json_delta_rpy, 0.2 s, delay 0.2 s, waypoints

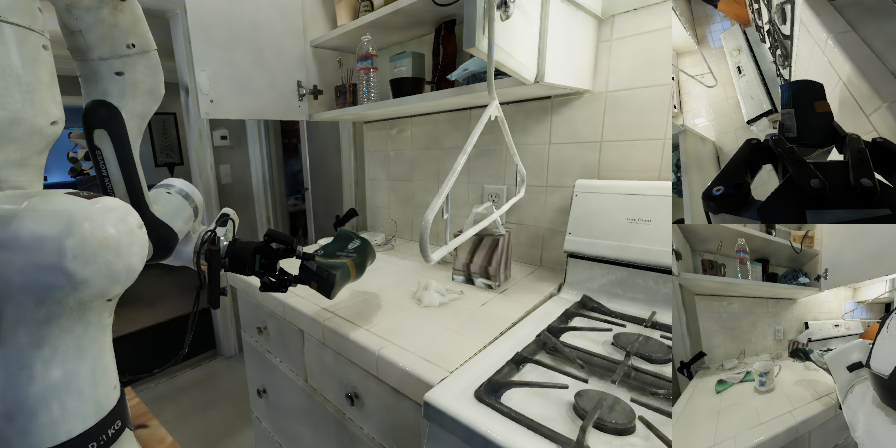R 408 30 123, 61 -75 -24, 5 34 -94, 56. Camera -32 -461 356, 71 67 -21, 67 -74 -6

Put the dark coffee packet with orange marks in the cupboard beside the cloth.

{"arm": {"position": {"x": -1.5, "y": -1.3, "z": 2.0}, "rotation": {"roll": 0.5, "pitch": 0.4, "yaw": -0.3}, "grip": 0.18}}
